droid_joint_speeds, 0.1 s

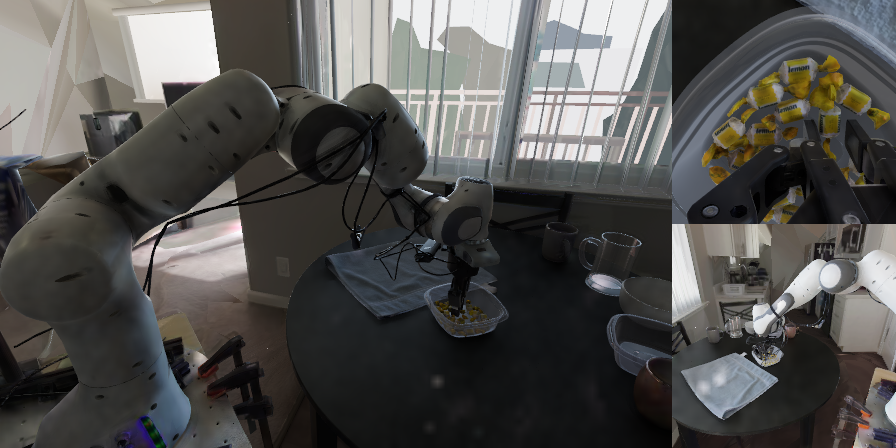R joints -12 57 9 -81 -11 137 69, 715 -60 18, 0 -1 -100, 92 39 0, 26. Camera 35 -514 601, 51 75 -41, 82 -57 -1

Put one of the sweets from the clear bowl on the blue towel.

[0.01, -0.03, -0.01, -0.04, -0.02, 0.02, 0.00, 0.73]
